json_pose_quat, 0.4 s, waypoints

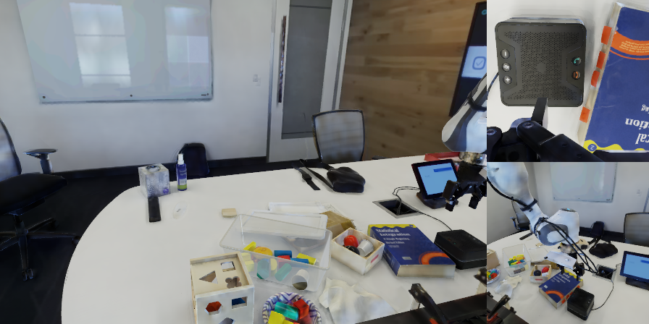R 438 -321 203, -1 0 -100, 8 100 0, 88. Camera -152 610 667, 89 -28 -35, -29 -96 2
{"arm": {"position": [0.438, -0.321, 0.203], "rotation": [0.006, -0.042, -0.999, 0.002], "gripper": 0.088}}

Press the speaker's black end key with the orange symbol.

{"done": true}
